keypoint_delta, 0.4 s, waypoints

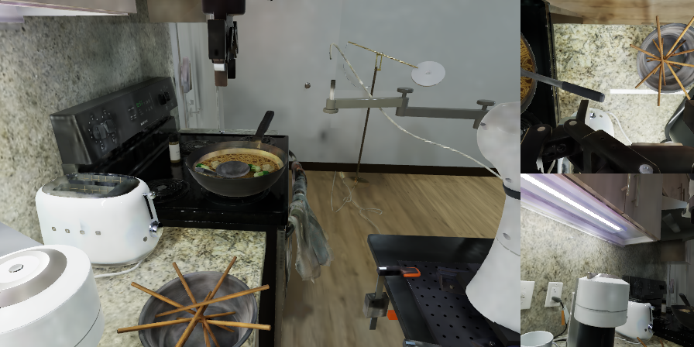R -63 91 613, 0 100 0, -8 0 -100, 89. Camera 491, 0 41 91, 100 0 0

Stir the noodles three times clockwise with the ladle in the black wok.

R493544539532499494472500508
